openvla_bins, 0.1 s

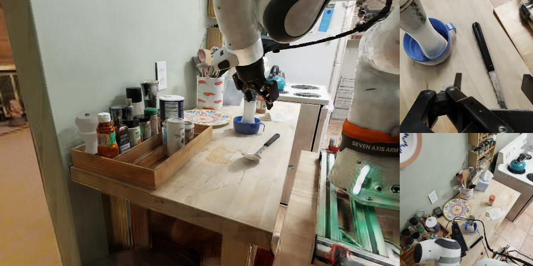R 185 -93 712, 37 62 69, 61 39 -69, 76. Camera 310, 3 -94 -35

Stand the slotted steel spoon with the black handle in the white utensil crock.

129 135 127 129 123 120 217
